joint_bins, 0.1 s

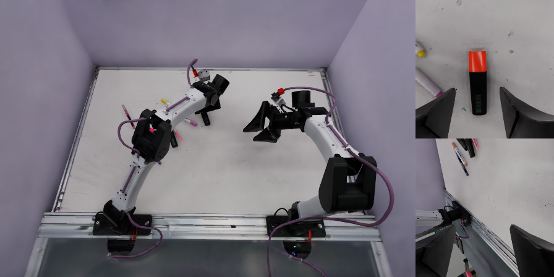R joints 2 85 60 -37 -51 24, 289 -150 174, 25 79 -57, -1 -58 -81, 72. L joints -37 139 122 -48 -31 -48, 476 24 64, 59 19 -78, 30 -95 0, 56. Camera -157 2 954, 48 1 -88, 1 -100 0

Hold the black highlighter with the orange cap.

128 128 128 128 128 128 208 128 128 126 129 128 127 161
